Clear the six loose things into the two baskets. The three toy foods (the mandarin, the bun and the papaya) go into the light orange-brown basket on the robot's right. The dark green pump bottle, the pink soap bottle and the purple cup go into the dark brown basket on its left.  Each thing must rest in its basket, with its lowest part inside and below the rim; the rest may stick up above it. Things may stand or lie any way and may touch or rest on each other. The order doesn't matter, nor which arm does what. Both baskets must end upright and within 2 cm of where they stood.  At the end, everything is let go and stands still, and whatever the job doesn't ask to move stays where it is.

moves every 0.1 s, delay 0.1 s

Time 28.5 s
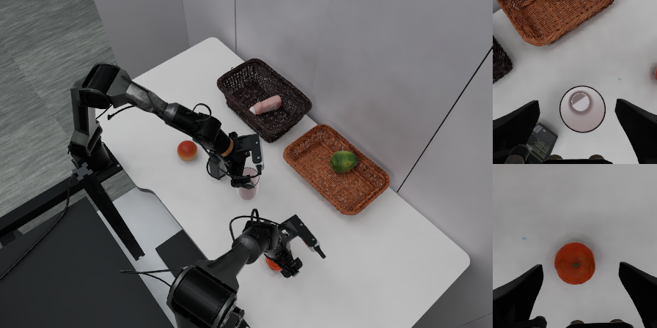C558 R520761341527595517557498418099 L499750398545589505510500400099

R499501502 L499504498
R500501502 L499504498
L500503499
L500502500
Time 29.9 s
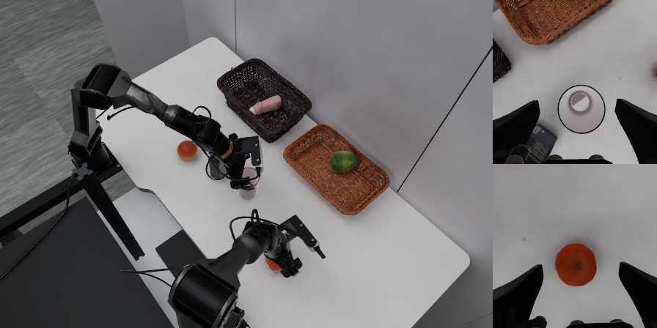C558 R520763342527595517557499418099 L499752397545589505509501400099

R501530502 L501530496
R501527502 L501527498
R500523502 L501522499
R501517502 L501515500
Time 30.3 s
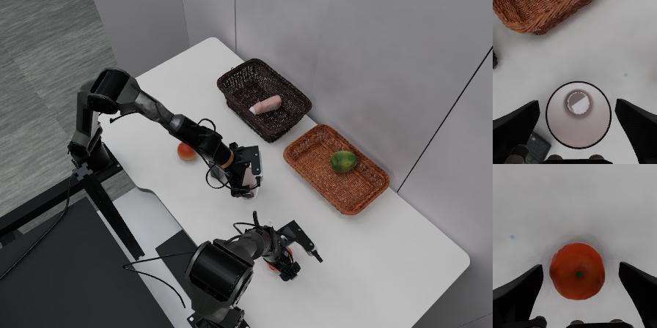C558 R520772342526595516557498418099 L499762396545589505509501400099

R501513501 L501511500
R501507501 L501507500
R501503500 L500503500
hold
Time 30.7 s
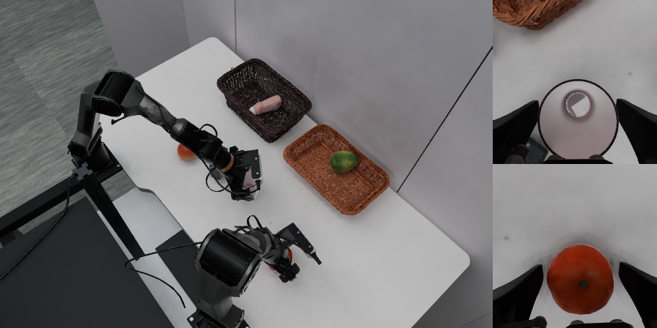C558 R520776343527595518557499418099 L499765396545589505509501400099

hold
R501501498 L500500500
R501501498
R500501499500500500460 L500500500500500501460
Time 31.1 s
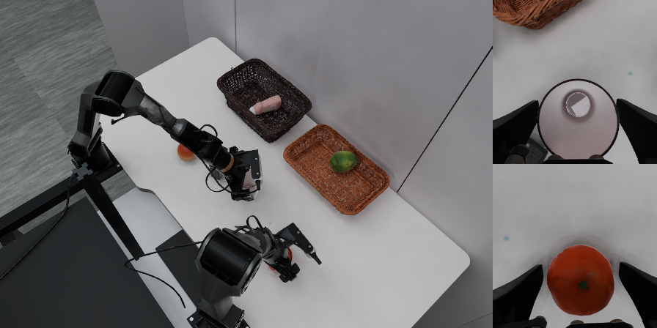C558 R520776343527595518557499418099 L499766396545589505509501400099

R500500499500500500460 L500500500500500501460
R500495500500500500460 L500495500500500501460
R500490500500500500460 L500489501500500501460
R501480500500501500460 L501480500500499500460
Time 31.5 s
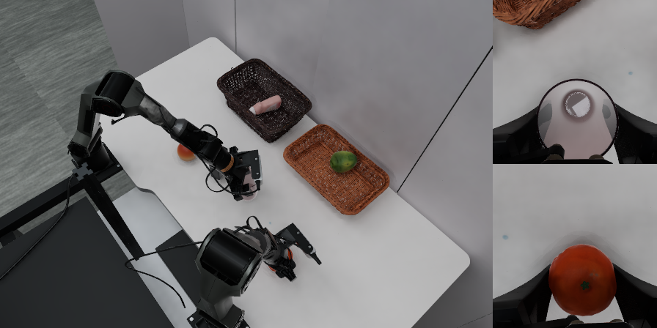C558 R520776342526595518558499419067 L498766396544589505508502400067

R503473501501501500460 L502472500500499499460
R503468502501501500460 L503463500
R502466503 L503459499
R502470503 L502465499
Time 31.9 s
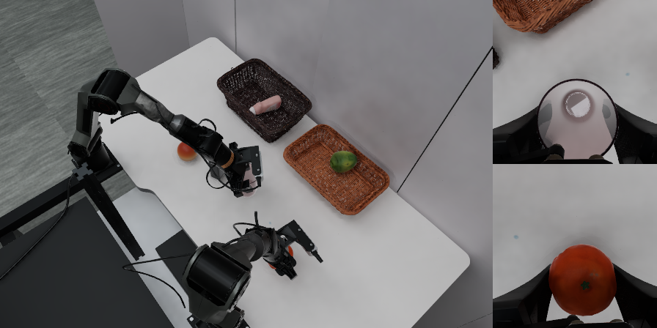C558 R519769342526595518557500418067 L498759396544590506509503400067

R502475503 L501471498
R501484503 L501481498
R502489504 L501486499
R502493504 L501490499
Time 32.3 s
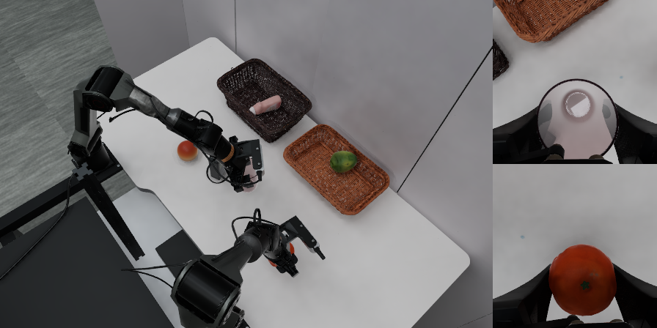C558 R519763341525595516557499418067 L499753396544590507509503400067

R502493504 L501490499
R502493504 L502490499
R502494504 L502490499
R502495504 L502492499
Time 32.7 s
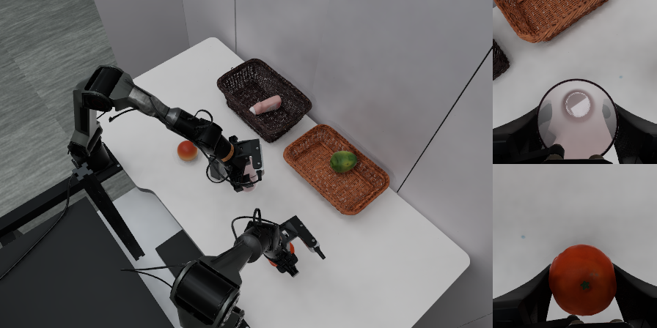C558 R520763341525595517557499418067 L499752396544590506509503400067

R501497503 L501495499
R500498502 L500498500
hold
hold
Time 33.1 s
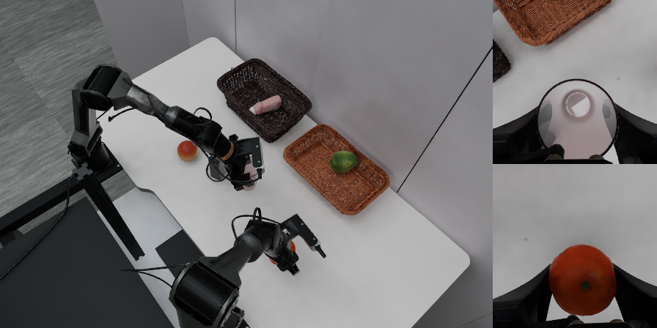C558 R520762342526595517557500418067 L499751396545589506509502400067

hold
L502492504
L503485508
R503493503 L507479519
R506486506 L510477529
R514481514 L511480537
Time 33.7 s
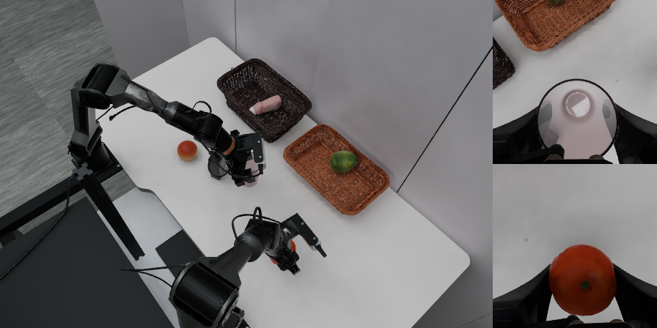C558 R521760343526595517556500417067 L501746398545589505508502400067

R519480520499499500490 L512482539500499501490
R524483524499498500490 L512485540
R526488525 L512487540500498501490
R527492526 L512493540
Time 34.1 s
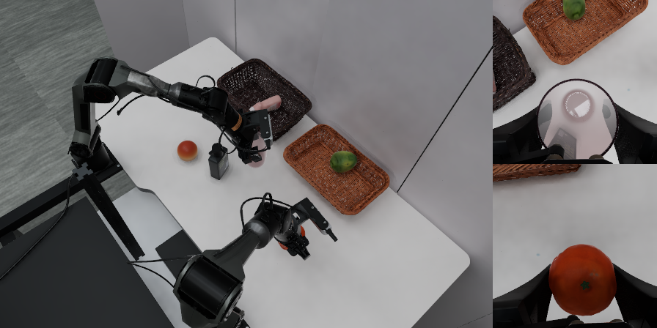C558 R527753351527595519557500418067 L505738411546589505509501400067

R527493527498499500490 L512496541
R527494527 L513497541500498502490
R528495527499498500490 L513497541
R529496527 L513497541
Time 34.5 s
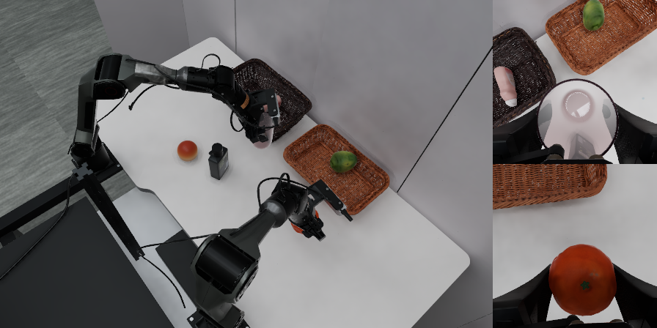C558 R537749361527595519558500419067 L510734424545589506511501401067

R529497527 L513498541499498502490
R528498527 L513500541
R528498527498499501490 L512502542
R529500527 L512506542499498502490
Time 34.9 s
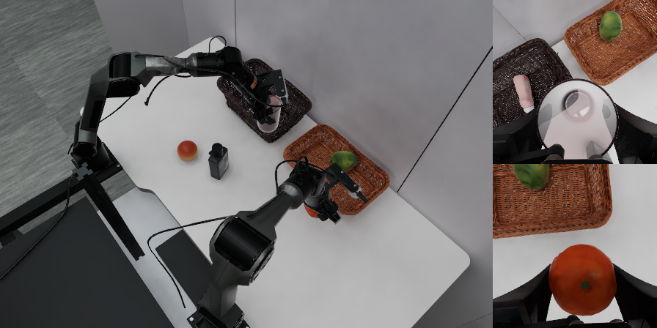C558 R546747371526595519559500420067 L515731437545589506513501401067

R529502528499498501490 L512509542
R529506527 L512515540
R528508527 L512521538500498501490
R527514526499499500490 L510530534
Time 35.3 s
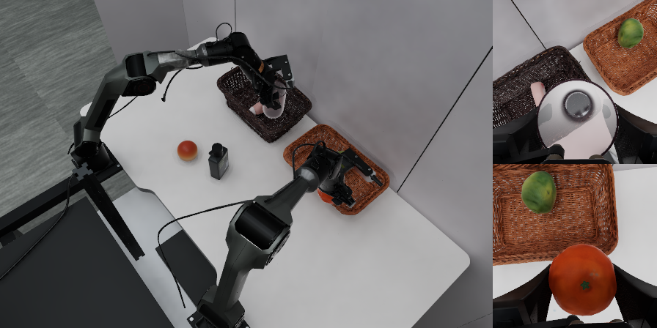C558 R556747381526595519561500421067 L519733451544589507515500401067

R527519525 L509536530
R523527521499499500490 L508540523
R520532517 L508542519499499500490
R513523510 L506530512
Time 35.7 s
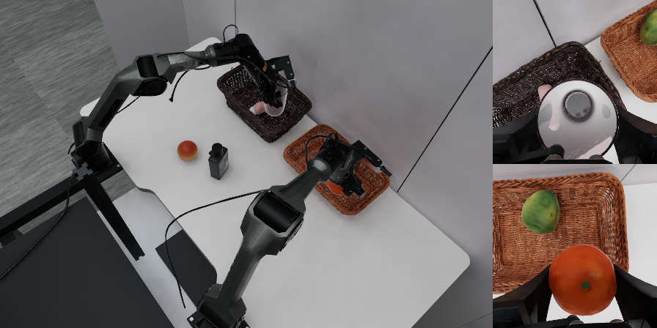C558 R564753390525595519562499421067 L521743460543590507516500401067

R510520507 L503528508
R508519506501499499490 L502528506
R508520505 L502527505
R507520504 L501527505
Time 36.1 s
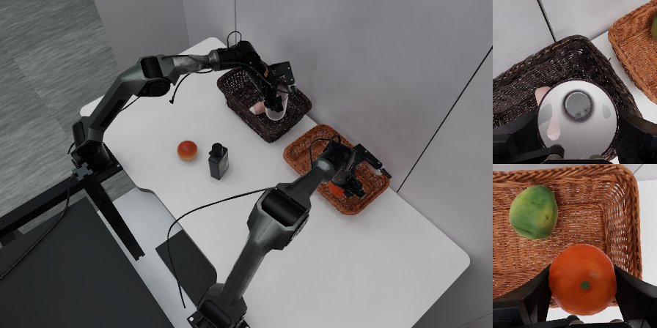C558 R566761392524595518562499422067 L522751461543590507516500401067

R505518502 L500525504
R504517501 L500522504
R503514499 L500517504
R502514498 L500516504
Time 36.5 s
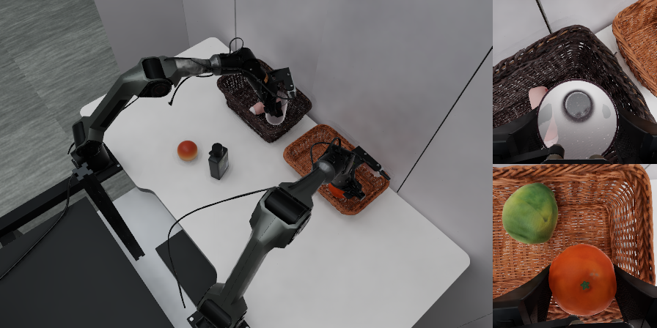C558 R567765393525595519562499422067 L522756461543590507516500401067

R502514497 L500515504
R502513497 L499515504
R503513497 L499516503
R503514497 L499517503
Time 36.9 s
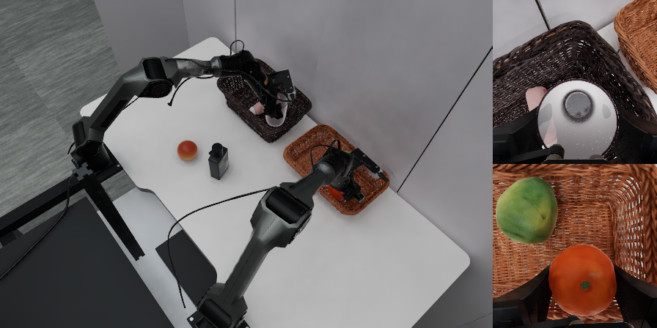C558 R567767393524595519563500422067 L522758461543590507516500401067

R503513497 L499515503
R502510497 L499513504
R502508497 L499510504
R503507497 L499509504
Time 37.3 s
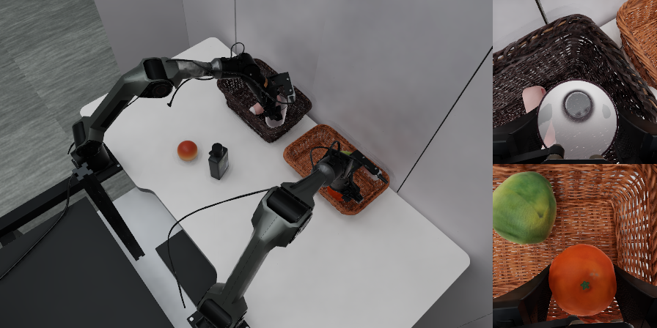C558 R567769393524595519563500422067 L522760461543590507516500401067

R502507497 L499509503
R502507497 L499509503
R502505497 L499508503
R501504497499500500522 L499505502500499500518
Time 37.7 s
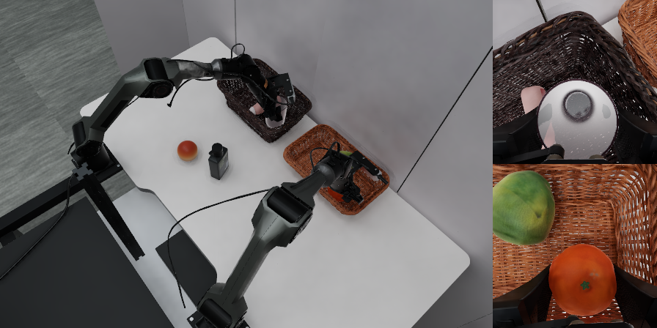C558 R567770393525595519563499422067 L522762461543590507516499401067

R500503498499500500522 L500502501500499500518
R500502499500500500517 L500501500500499500514
hold
hold
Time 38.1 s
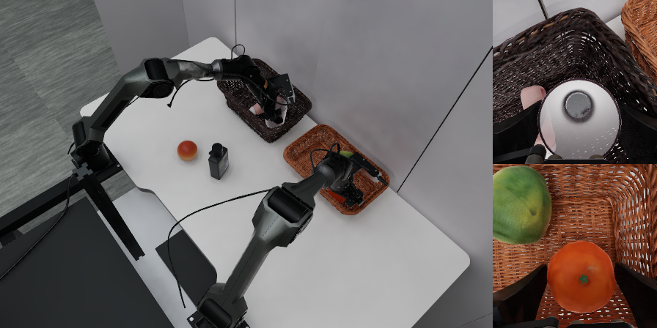C558 R567771392525595519563499422087 L522763462543590507516499401083

hold
hold
R500494500 L499494500
R500488500 L499488500
